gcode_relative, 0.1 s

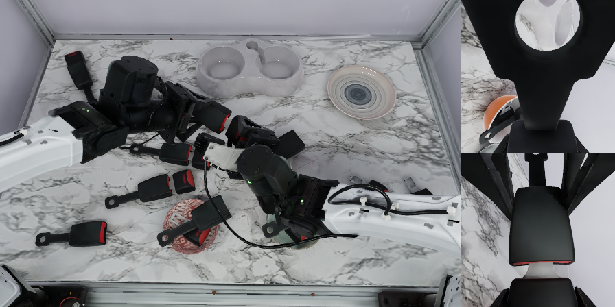R 324 -10 166, 89 35 -31, 44 -40 81, 53. L 365 64 178, 47 -68 -57, 47 -36 81, 48. Camera 1 -6 720, 44 2 -90, 1 -100 -1

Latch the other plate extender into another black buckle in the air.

T1 G91 G1 X2.0 Y2.7 Z3.4 A0.8 B-0.3 C0.3 S18.1
T2 G91 G1 X-2.6 Y-4.0 Z2.4 A-0.6 B0.0 C-1.2 S5.1
